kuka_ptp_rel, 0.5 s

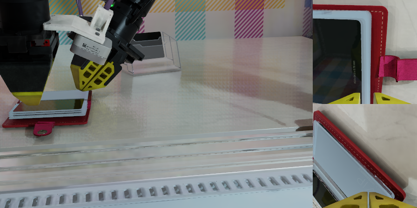R joints 45 125 82 -35 -39 24, 235 78 21, -32 56 -76, 32 -70 -64, 0. L joints -60 78 39 -47 -7 34, 120 136 39, 12 1 -99, -99 6 -12, 10. Camera -390 60 180, 94 -14 -30, -15 -99 -1

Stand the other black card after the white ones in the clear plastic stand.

R: PTP_REL {A1 -0.10, A2 0.22, A3 -0.02, A4 0.18, A5 -0.02, A6 -0.12}
L: GRIP(10.4)
